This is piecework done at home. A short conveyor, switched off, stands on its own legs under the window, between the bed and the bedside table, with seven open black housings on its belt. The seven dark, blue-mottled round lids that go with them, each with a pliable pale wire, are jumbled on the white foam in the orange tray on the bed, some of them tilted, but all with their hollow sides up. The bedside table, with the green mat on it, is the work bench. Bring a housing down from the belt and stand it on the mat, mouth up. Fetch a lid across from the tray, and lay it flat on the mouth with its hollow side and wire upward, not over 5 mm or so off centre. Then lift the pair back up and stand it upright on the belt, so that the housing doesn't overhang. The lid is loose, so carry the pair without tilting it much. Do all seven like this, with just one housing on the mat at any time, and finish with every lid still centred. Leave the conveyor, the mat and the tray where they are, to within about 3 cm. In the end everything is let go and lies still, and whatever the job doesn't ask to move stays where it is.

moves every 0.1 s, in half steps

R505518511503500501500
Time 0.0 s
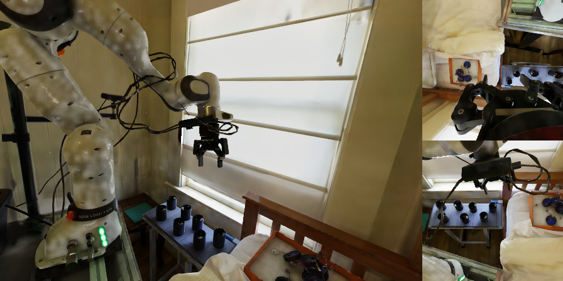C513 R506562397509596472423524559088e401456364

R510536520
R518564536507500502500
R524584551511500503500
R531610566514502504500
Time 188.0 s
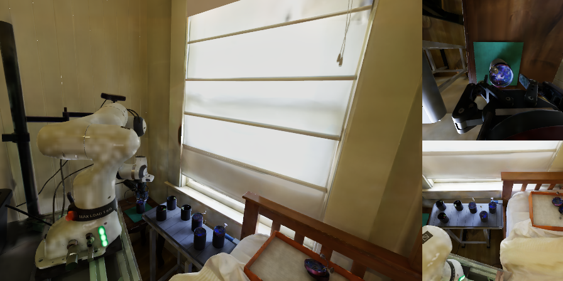C513 R387690530500600500422500563085e397538454

R503492482
R503494484
R503494484
R502494487
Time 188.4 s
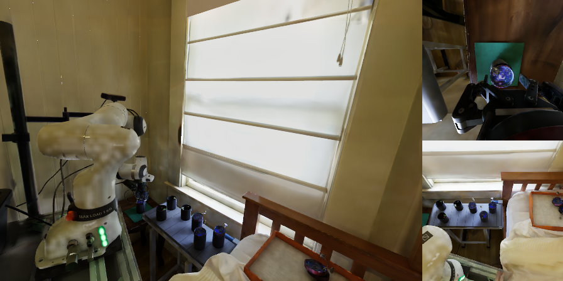C513 R387690529500600499422501563085e397537454

R503494489500500500460
R500494494500500500460
R499496496502500499460
R498500501503500501460
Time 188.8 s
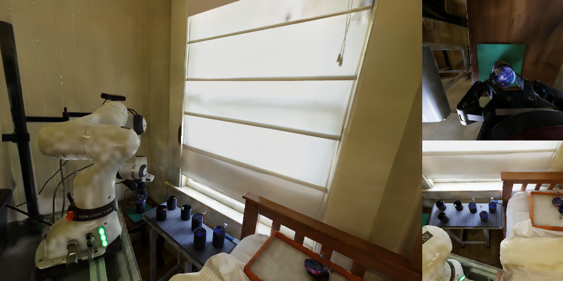C513 R388689527500600498423501563062e397535454

R498502501503500501460
R497504503503500501460
R497504503503500501460
R495502504503500501460
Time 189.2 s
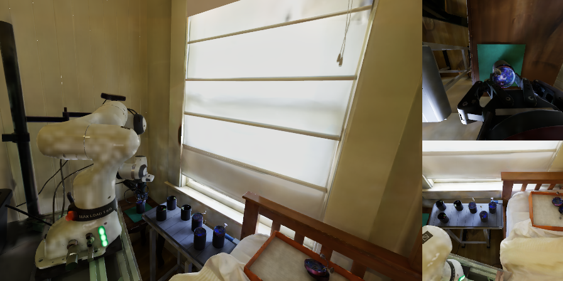C513 R388689527500600499423501563060e397535454

R497502503
R497502503
R497502503
R497502503
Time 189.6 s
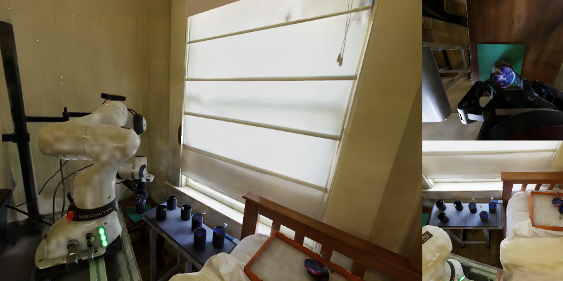C513 R388689527500600499423501563060e397535454

R497502503
R497502503
R497502503
R497502503
R497502503
R497502503
R497502503
R497502503
R497498503
R496494501
R494494500
R494494495
R500496492
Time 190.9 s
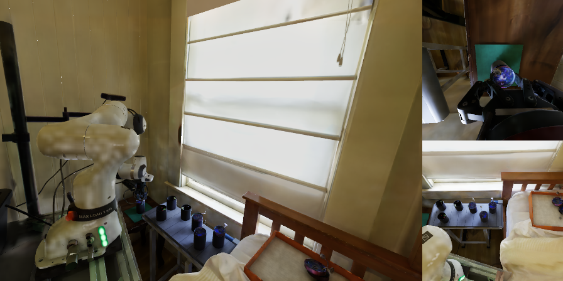C513 R386688528499600501422499563060e397535454

R504496492
R506494492
R506494494
R505494494
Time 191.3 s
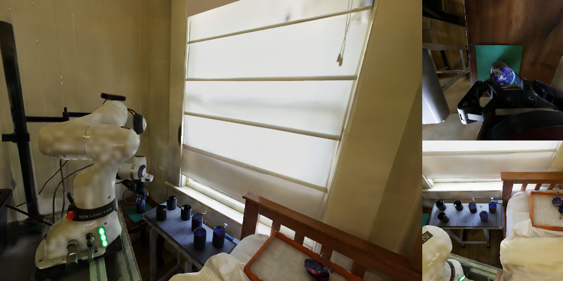C513 R386688527499600501422499563060e397534454

R505494496
R505496496
R505498496
R504500499
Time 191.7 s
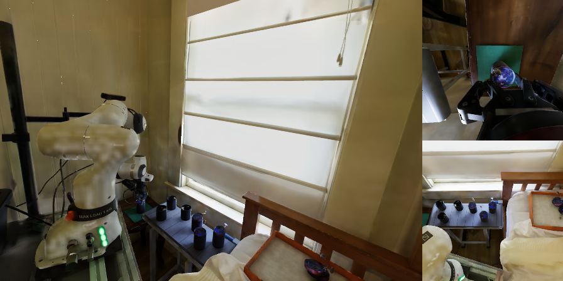C513 R386688527499600500423499563060e397534454

hold
hold
hold
hold
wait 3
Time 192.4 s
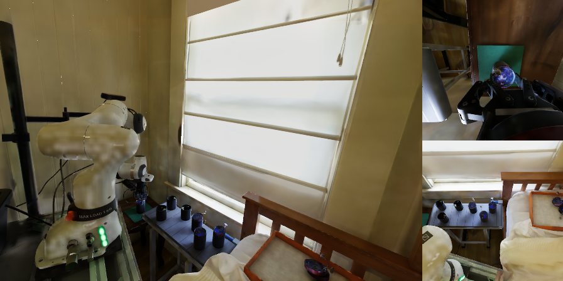C513 R387688526500600500423500563060e397533454

hold
hold
R499500503500500500525
R499502503500500500525
R499502503500500500525
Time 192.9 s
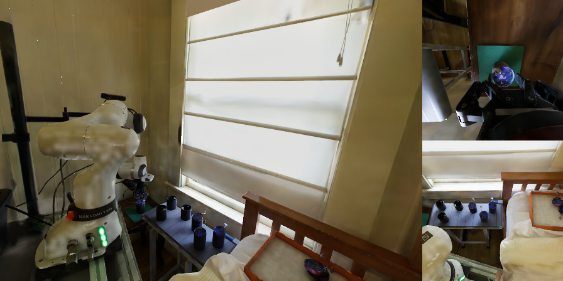C513 R387688526500600499423500563072e397533454

R499502503500500500518
R499502503500500500509
hold
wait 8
R500516500
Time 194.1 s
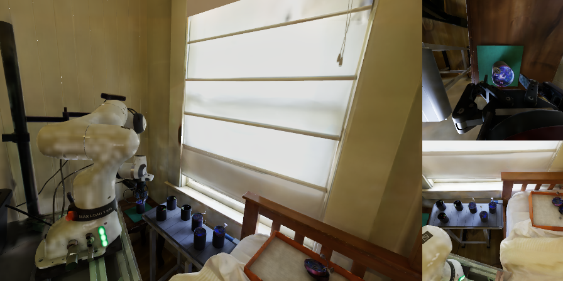C513 R387687527500600499423500563085e397533454

R500530500
R502540499
R503544501
R501538504
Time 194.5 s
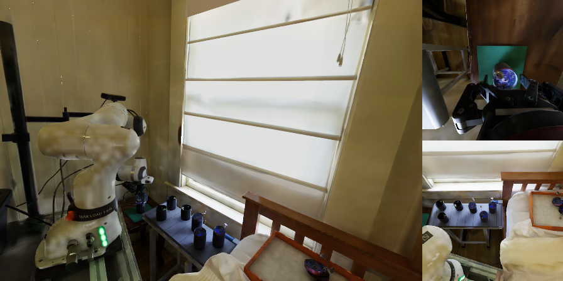C513 R387692526500600499422501563085e397538454

R500530506
R500518508
R500510508
R500504508
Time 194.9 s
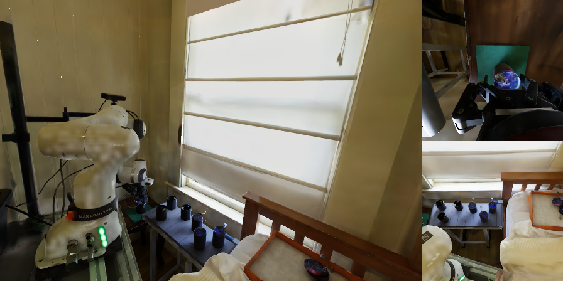C513 R387695526500600499422501563085e397541454

R500502506
R499500504
hold
R501500502500500500460
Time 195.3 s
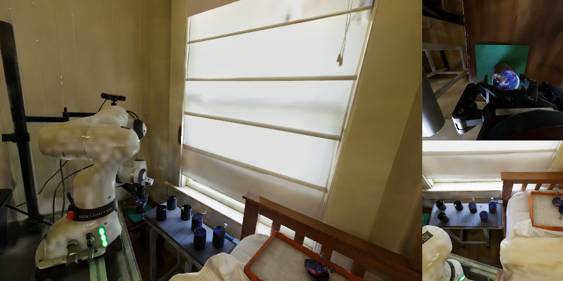C513 R387695526500600499422500563084e397541454

R501502502500500500460
R502502499500500500460
R502502499500500500460
R502500499500500500460
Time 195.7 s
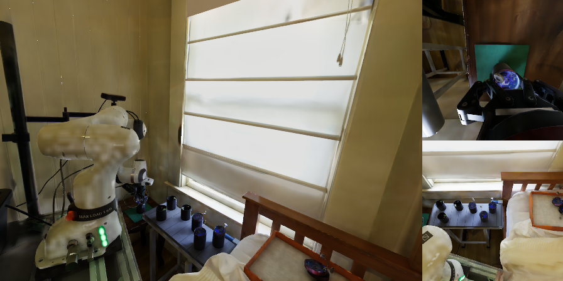C513 R387696526500600499422500563062e397541454

R502500499500500500460
R502500499500500500460
R502500499500500500460
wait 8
R500484500
R500468500
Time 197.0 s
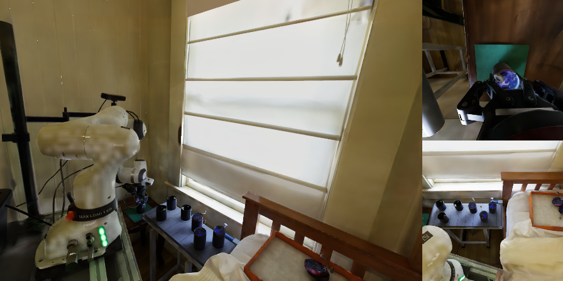C513 R387696527500600499422500563062e397541454

R500442500
R499416498
R496382493
R496358487
